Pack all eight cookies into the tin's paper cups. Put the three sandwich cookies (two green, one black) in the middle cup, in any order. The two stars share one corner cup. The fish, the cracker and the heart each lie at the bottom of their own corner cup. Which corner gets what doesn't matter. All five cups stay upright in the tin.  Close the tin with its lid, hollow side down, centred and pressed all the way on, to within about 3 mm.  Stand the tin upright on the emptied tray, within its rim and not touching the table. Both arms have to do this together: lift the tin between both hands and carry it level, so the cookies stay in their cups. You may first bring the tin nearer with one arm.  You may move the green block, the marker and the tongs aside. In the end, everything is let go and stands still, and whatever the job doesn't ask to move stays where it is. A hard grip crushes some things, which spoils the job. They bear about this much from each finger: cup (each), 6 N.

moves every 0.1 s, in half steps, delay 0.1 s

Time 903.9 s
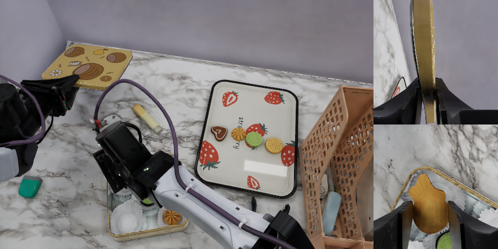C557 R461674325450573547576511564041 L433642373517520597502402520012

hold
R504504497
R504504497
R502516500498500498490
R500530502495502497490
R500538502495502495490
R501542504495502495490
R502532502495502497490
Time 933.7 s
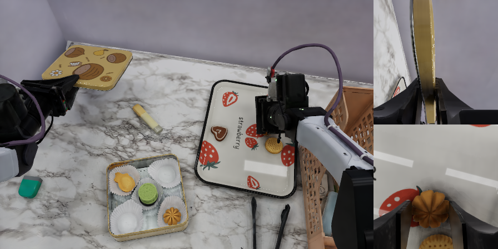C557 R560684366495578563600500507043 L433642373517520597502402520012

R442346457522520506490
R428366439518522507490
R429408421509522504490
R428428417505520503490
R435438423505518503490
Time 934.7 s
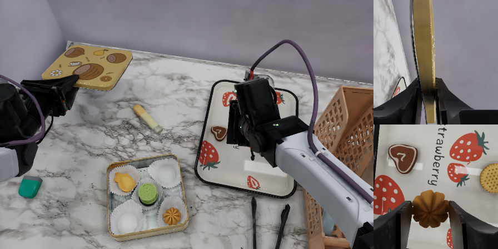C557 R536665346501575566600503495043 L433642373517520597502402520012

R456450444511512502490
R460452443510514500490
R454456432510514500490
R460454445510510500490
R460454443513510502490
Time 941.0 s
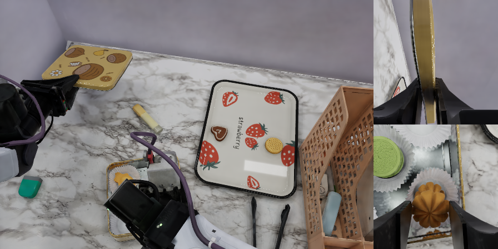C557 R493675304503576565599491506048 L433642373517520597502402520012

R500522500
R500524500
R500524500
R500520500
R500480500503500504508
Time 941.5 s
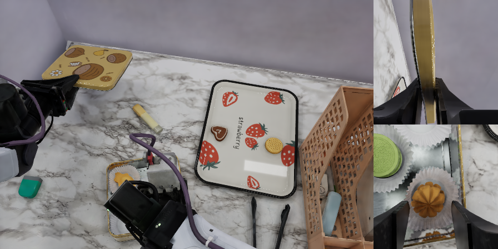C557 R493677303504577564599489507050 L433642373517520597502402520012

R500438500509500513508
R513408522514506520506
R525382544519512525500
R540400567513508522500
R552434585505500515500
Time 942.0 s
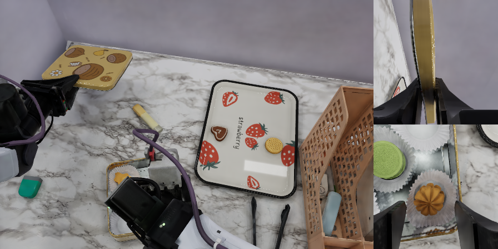C557 R493670305501575567600494505057 L433642373517520597502402520012

R554464593498492509500
R543478589495480507500
R530480586495474507500
R524486587497470507500
R524496587499466506500
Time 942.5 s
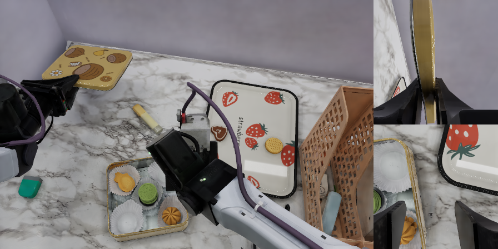C557 R505665322499576565600498504057 L433642373517520597502402520012

R528500588501464504500
R528496588503464505500
R525492593507462507500
R523492593509460506500
R525494591511460506500
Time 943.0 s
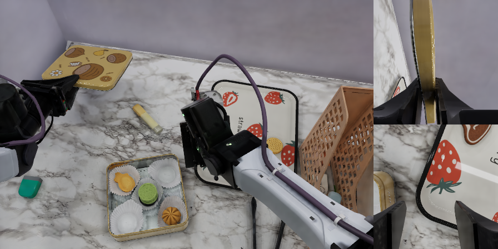C557 R514667337489578561598499519057 L433642373517520597502402520012

R525502591511458506500
R524506589513456505500
R521508585515456505500
R511500565515464505500
R507500554513476505500
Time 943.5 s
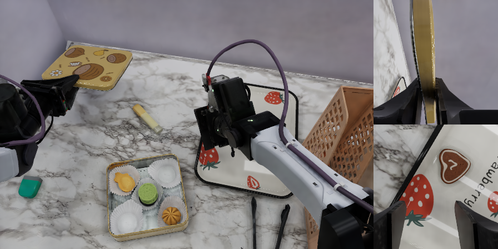C557 R522672351478578559593499536057 L433642373517520597502402520012

R504496548511486506500
R502494551511492506500
R506498548509494506500
R508498541509496506500
R511496536509496506500
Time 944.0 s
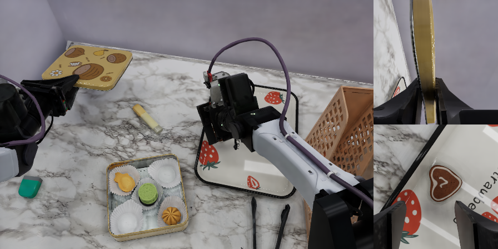C557 R523676357475577559592499540057 L433642373517520597502402520012

R509492535509496506500
R505488536509496506500
R505488536509496506500
R505490534509498506500
R506490527509496504500
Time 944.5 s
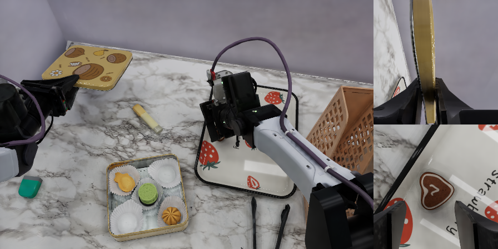C557 R525678360476577559592499539057 L433642373517520597502402520012

R503488524509496504500
R502484522509496504500
R500482522509496506500
R502480522509496506500
R502482522509496504500
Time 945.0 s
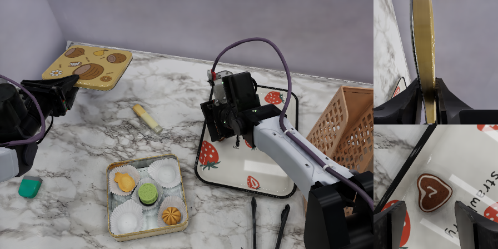C557 R525679361476577559592499539057 L433642373517520597502402520012

R502484520509496504500
R499488515507496503500
R495494507
R496498499
hold
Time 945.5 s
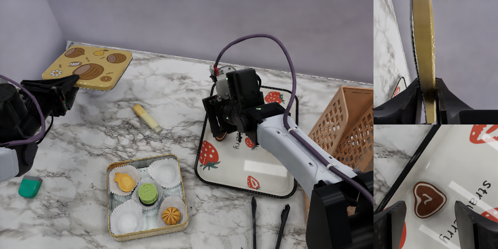C557 R526677364473574562591499540057 L433642373517520597502402520012

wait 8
R502520498496502499500
R502534498
R502544498493502497500
R502540498494502499500
R502540498493502497500
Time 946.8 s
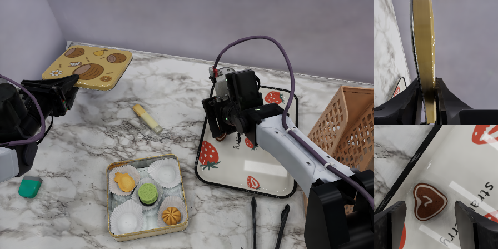C557 R526679364473575561591500541057 L433642373517520597502402520012

R502532498
R500528500496502499500
R502528500
R502530500496502499500
R500528502
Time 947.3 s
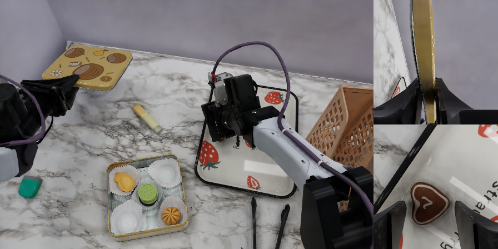C557 R526684363474577558591500541057 L433642373517520597502402520012

R500526500496502499500
R500518502
R500510502
R501508504
R501508504
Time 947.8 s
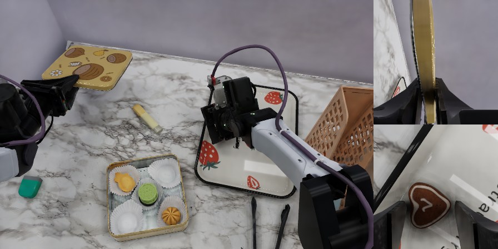C557 R526687363474578557591500541057 L433642373517520597502402520012

R500508502
R500508502
R500508502
R502508502
R502506498
R501506496
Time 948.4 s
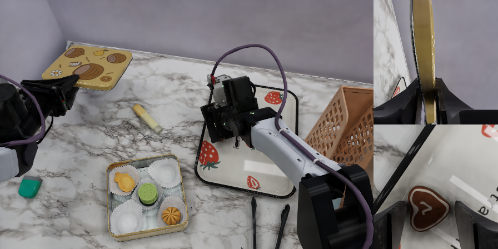C557 R526687364474577558591500541057 L433642373517520597502402520012

R501508496
R503506495
R501506496
R501508496
R501510496
R501510496498500500474
R501510496498500500474
R501510494496500499481
R501510494496500499489
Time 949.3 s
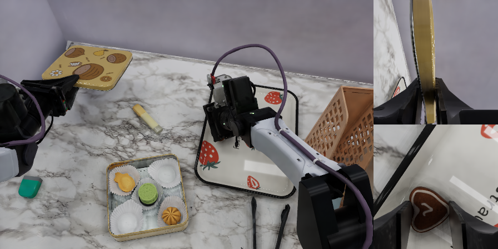C557 R526686364474577558591500541043 L433642373517520597502402520012

R501510494496500499489
R503510493496500499489
R503486493500500500490
R503464493504500501490
R503442493507500503490
R502422491511500504490
R487382474514506507490
R469344457517510513490
R469346469519510512490
R467362486523504512490
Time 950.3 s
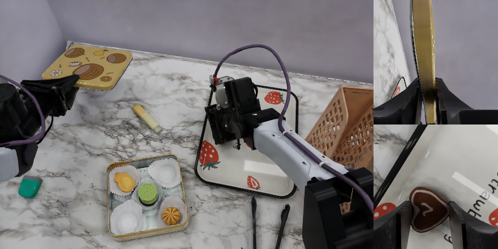C557 R526682360475578558593502538043 L433642373517520597502402520012

R451372469521504512490
R439384443515506513490
R426394425511504512490
R415390423513502514490
R421398430513502514490
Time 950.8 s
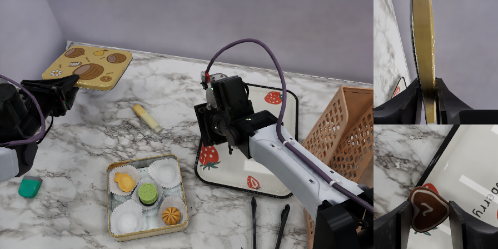C557 R516670351472575560593506536043 L433642373517520597502402520012

R453420450510504510490
R457436451508506509490
R454442446508504509490
R443442432506502509490
R450434445510500508490
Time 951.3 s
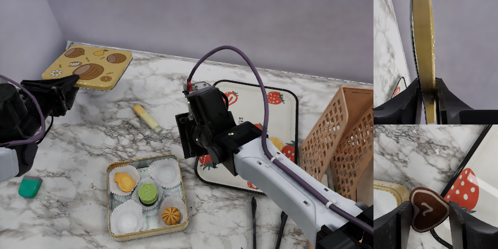C557 R505668340471576558593509535043 L433642373517520597502402520012

R446426448510500510490
R450428447510502510490
R444434436508502511490
R454438446508502509490
R450438445508502511490
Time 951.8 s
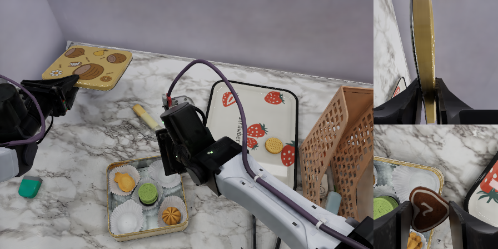C557 R494667329468577556592511537043 L433642373517520597502402520012

R452438444508502511490
R446436435509502513490
R456436446510500510490
R454436444511500512490
R452436446511502512490
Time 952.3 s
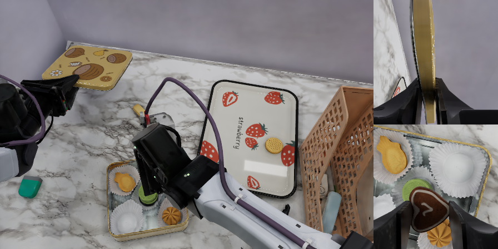C557 R484667319466577554592514538043 L433642373517520597502402520012

R446438437509502513490
R455438448509502513490
R452442446508496511490
R453448448510492508490
R446450446510488508490
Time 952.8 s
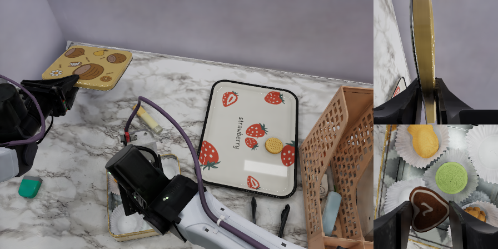C557 R475667308464578552591516539043 L433642373517520597502402520012

R449470451509486504490
R460486465506490501490
R472500483504494499490
R480502494
R481498498504498499490
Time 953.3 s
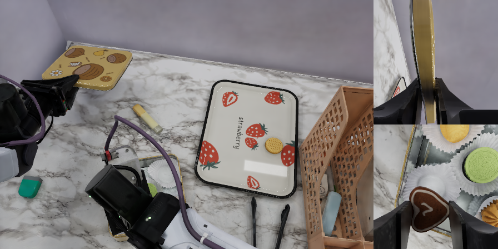C557 R468671300462579548588515545043 L433642373517520597502402520012

R482484500507498503490
R482478502507498505490
R482478504507500505490
R482478504507500505490
R480482504507500503490
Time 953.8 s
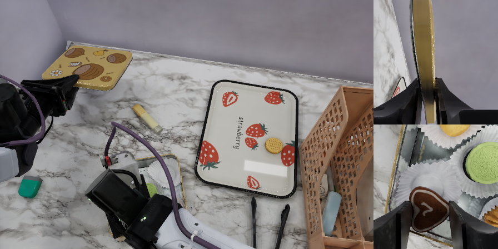C557 R469676299465582546588513545043 L433642373517520597502402520012

R480480504507498505490
R480474504509498504490
R482466504509498506490
R482462504509498506490
R480462504509498506490
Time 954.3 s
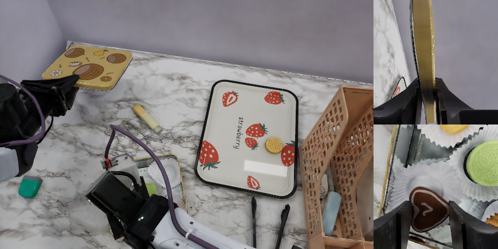C557 R469679299466583545589512545043 L433642373517520597502402520012

R480462504509498506490
R482462504509498506490
R484464503509498506490
R490472502507500505490
R495474505505500505490
R495476507505500505490
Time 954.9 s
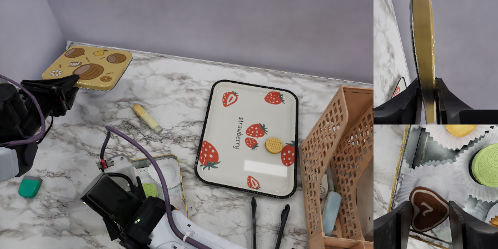C557 R467677299466582546588511546043 L433642373517520597502402520012

R495476507505500505490
R497478505503500505490
R497480505
R497482505
R496490503
